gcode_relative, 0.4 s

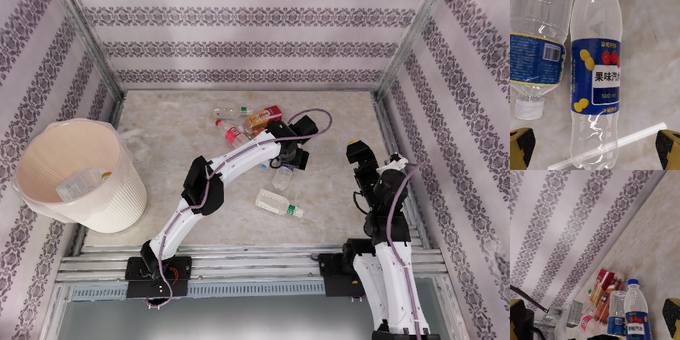R 258 -297 263, 98 6 -18, -12 -50 -85, 93. L 333 -114 117, 33 -16 -93, -36 -93 3, 81. Camera -181 25 950, 49 -3 -87, -3 -100 2

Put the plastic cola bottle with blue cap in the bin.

T1 G91 G1 X0.0 Y0.0 Z0.0 A0.0 B0.0 C0.0 S92.9
T2 G91 G1 X-1.7 Y-1.5 Z-0.4 A-0.2 B0.6 C-0.2 S80.7
